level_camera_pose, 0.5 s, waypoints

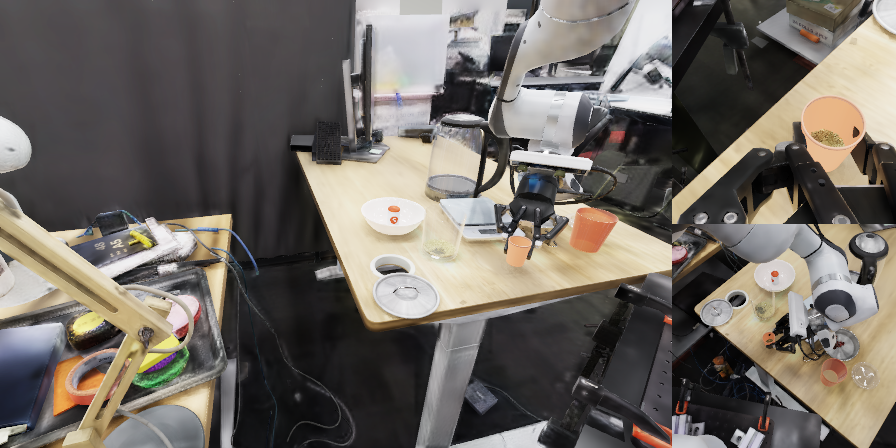R 363 362 547, -44 61 -66, -82 3 58, 38. Camera 411, 0 48 88, 100 1 0
R591591387456561434418503558038

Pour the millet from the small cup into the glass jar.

R588576386450580467445501584000
